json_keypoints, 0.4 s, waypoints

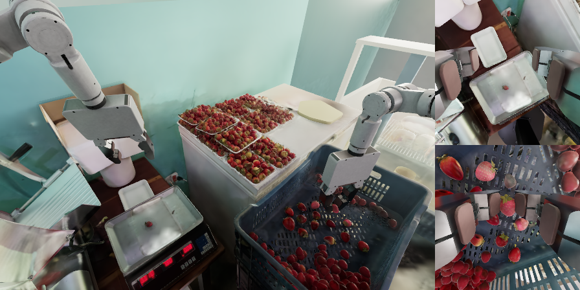R 553 -445 170, -2 -7 -100, 19 -98 7, 27. L 603 299 393, 37 5 -93, 14 -99 1, 102. Base. Camera 60 0 874, 78 1 -62, 1 -100 -1
{"right": {"points": [555.7, -436.9, 290.1, 548.9, -422.2, 168.9, 557.7, -468.6, 172.0]}, "left": {"points": [558.8, 293.5, 504.1, 611.9, 238.7, 393.2, 594.8, 359.4, 392.4]}, "base": [0.0, 0.0, 0.000]}

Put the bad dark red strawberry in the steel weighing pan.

{"right": {"points": [545.0, -338.8, 353.2, 540.1, -316.7, 233.1, 554.0, -361.6, 233.4]}, "left": {"points": [558.8, 293.4, 504.1, 611.8, 239.1, 393.3, 595.0, 358.8, 392.5]}, "base": [0.0, 0.0, -0.001]}
